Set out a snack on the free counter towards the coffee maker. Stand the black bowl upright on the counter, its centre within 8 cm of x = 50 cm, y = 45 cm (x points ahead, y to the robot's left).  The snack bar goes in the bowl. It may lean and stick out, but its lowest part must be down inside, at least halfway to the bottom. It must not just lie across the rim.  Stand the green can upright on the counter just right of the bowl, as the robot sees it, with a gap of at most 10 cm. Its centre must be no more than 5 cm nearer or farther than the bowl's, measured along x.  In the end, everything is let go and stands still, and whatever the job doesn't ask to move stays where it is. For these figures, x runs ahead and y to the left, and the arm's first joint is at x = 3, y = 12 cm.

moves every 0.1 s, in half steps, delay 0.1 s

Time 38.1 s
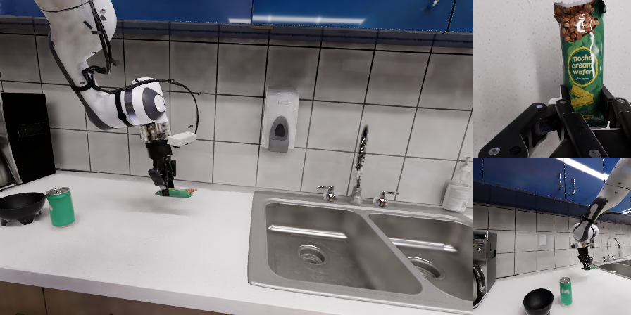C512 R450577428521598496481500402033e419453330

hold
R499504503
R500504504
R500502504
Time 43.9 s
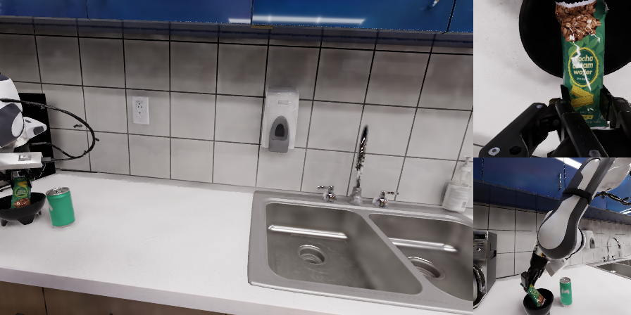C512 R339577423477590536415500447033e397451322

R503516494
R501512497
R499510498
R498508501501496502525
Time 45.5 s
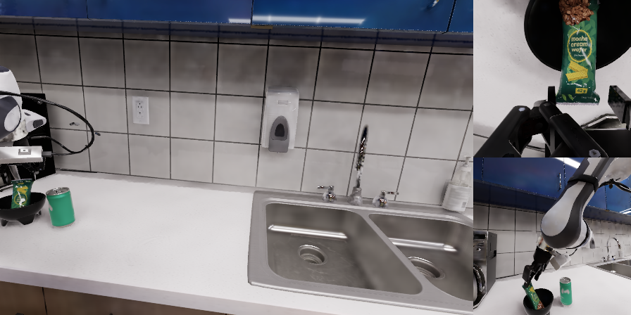C512 R341568421474589538416499445058e401447316

R524426457
R520468466
R516494475495500496500
R511502482
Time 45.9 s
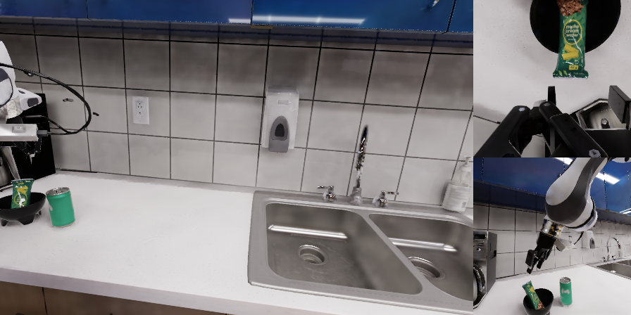C512 R343556417475589538416500445058e404442305

R508500486
R506494490
R505492493
R504492495
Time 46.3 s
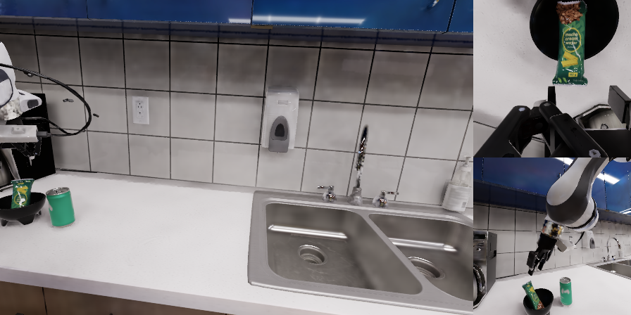C512 R344557416476590536416500445058e404442304

R503494498
hold
hold
hold
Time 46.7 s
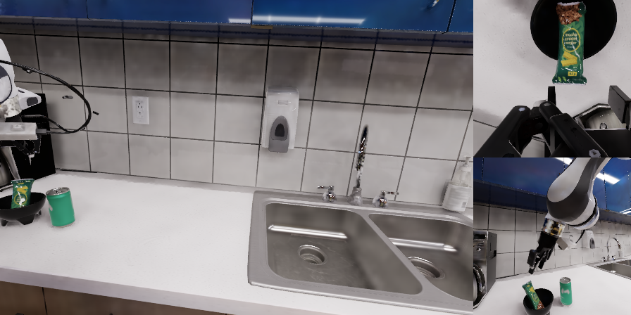C512 R344556415476590536417500445058e404442303

hold
hold
hold
hold
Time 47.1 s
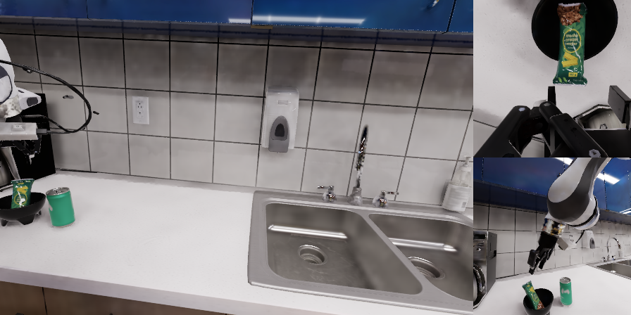C512 R344556415476590536417500445058e404442303

hold
hold
hold
hold
hold
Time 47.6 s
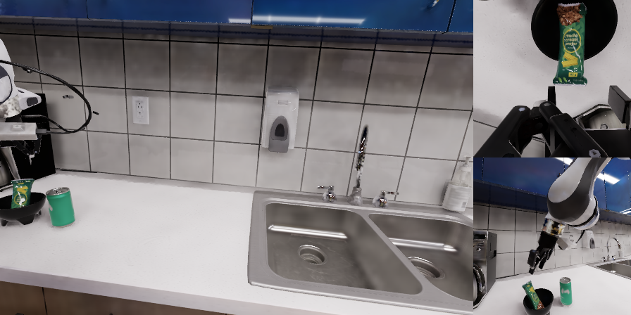C512 R344556415476590536416500445058e404442303

hold
hold
hold
hold
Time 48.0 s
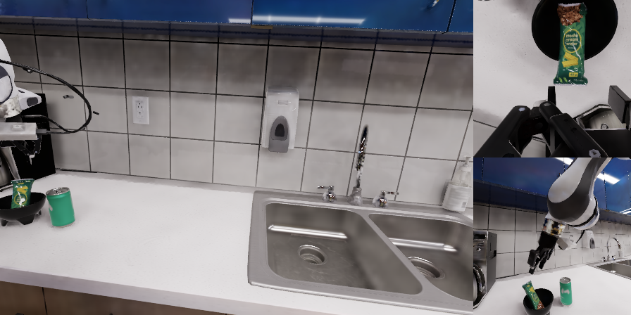C512 R344556415476590536416500445058e404442303

hold
hold
hold
hold
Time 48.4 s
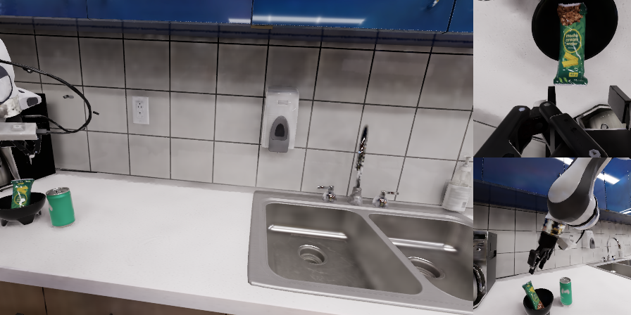C512 R344556415476590536416500445058e404442303

done
